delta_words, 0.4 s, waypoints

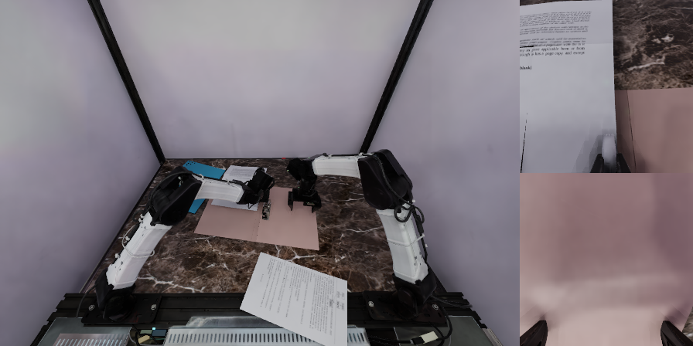R 179 660 529, 0 100 1, 99 0 -14, 85. L -5 650 621, 13 66 74, 98 0 -17, 8. Camera 675, 0 65 76, 100 1 0

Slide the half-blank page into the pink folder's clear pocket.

R right 7 down 24 near 16 tipnear 5 ccw 1 tipright 2 open 1 L right 2 down 6 away 5 tipnear 2 cw 1 tipleft 1 close 8
